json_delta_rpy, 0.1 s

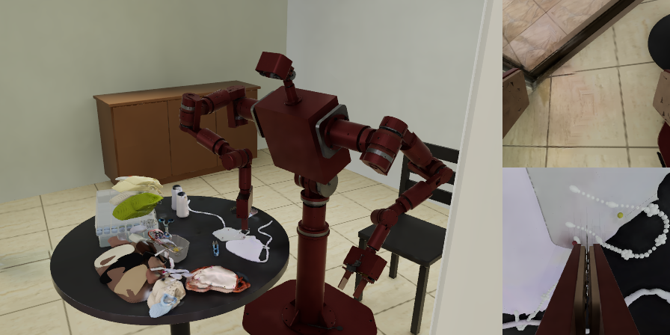R 369 -23 48, 1 -1 -100, -74 -68 0, 0. L 268 406 -53, 68 0 -73, -25 -94 -23, 74. Base. Camera 1344 1172 850, -61 -72 -34, -76 64 0

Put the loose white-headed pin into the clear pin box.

{"base": {"forward": -0.8, "left": 0.0, "turn_left": -0.3}}
